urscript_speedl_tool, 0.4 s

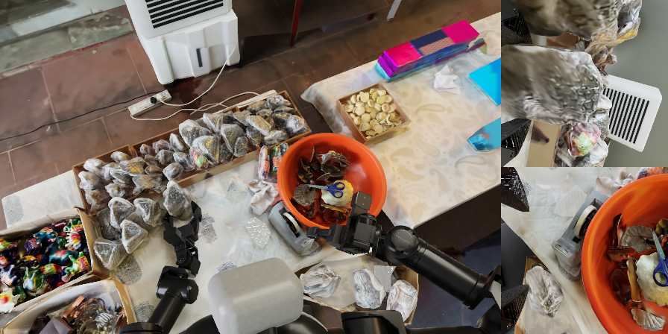R 237 1175 283, -24 96 15, 91 27 -30, 92. L -258 1336 466, -22 25 94, 92 -27 29, 85. Camera 1389, 1 91 42, 100 -1 0

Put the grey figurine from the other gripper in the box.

speedl(in_tool([-0.010, -0.256, -0.029, -0.20, 0.24, 0.41]), a=5) # right
rq_move(0) # right
speedl(in_tool([0.043, 0.015, -0.026, 0.00, 0.00, 0.01]), a=5) # left
rq_move(133) # left
